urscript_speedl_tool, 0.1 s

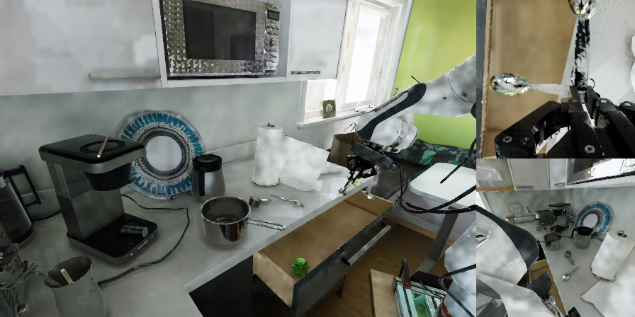R 493 436 892, -21 95 25, -71 -32 62, 14. Camera 547, 0 36 93, 100 0 0

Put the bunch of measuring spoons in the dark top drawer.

speedl(in_tool([0.009, -0.049, 0.143, -0.04, 0.01, -0.04]), a=5)
rq_move(255)
